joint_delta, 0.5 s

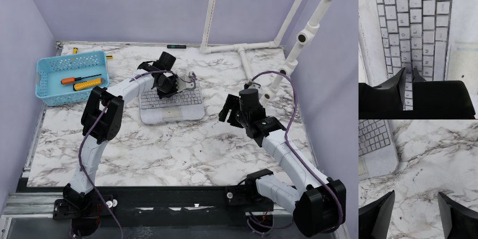R joints 13 54 37 -25 8 28, 269 -242 133, 74 4 -67, -19 -95 -26, 67. L joints -36 133 110 -37 15 51, 439 -26 45, 23 -48 -85, -97 -5 -23, 12. Camera -190 24 964, 48 -8 -87, -9 -100 4

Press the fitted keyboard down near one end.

R547706640536544507477 L563389389487532558501
